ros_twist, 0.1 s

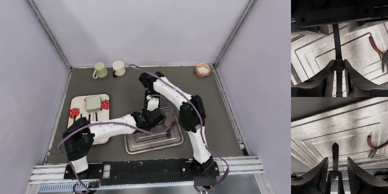R 321 -56 100, 0 0 -100, -13 -99 0, 36. L 256 -42 105, 68 -16 -72, -24 -97 -1, 19. Camera -105 -2 918, 53 -2 -85, -2 -100 1

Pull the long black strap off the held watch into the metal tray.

right_twist: {linear: {x: 0.000, y: 0.000, z: 0.000}, angular: {x: 0.00, y: 0.00, z: 0.00}}
right_gripper: {position: 0.036}
left_twist: {linear: {x: 0.000, y: 0.000, z: 0.000}, angular: {x: 0.00, y: 0.00, z: 0.00}}
left_gripper: {position: 0.000}
